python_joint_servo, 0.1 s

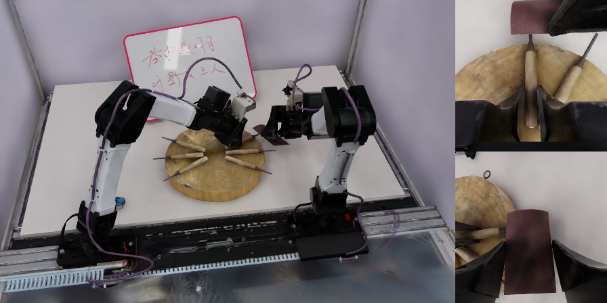R joints -3 84 26 25 -33 5, 340 -223 71, 73 51 -45, 37 -85 -36, 66. L joints -50 117 76 0 10 8, 317 -112 64, 34 -68 -64, -89 -45 1, 15. Camera -739 62 1041, 72 -10 -69, -13 -99 0
right.servo_j([-0.045, 1.463, 0.459, 0.442, -0.572, 0.086])
right.gripper.move(0.066)
left.servo_j([-0.874, 2.040, 1.327, -0.001, 0.175, 0.144])
left.gripper.move(0.015)

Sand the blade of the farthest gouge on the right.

right.servo_j([0.009, 1.650, 0.488, 0.783, -0.535, 0.180])
right.gripper.move(0.046)
left.servo_j([-0.874, 2.068, 1.318, -0.060, 0.168, 0.141])
left.gripper.move(0.000)
